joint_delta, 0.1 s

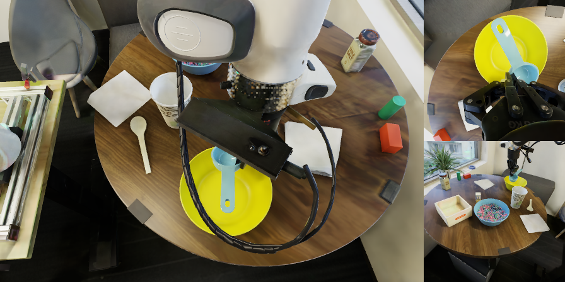R joints -4 28 -10 -78 -6 106 -65, 674 -187 116, -5 -17 -98, -79 61 -7, 5. Camera 604 -373 563, 3 45 -89, 100 -7 0

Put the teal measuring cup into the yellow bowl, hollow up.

R498508492525485481499496
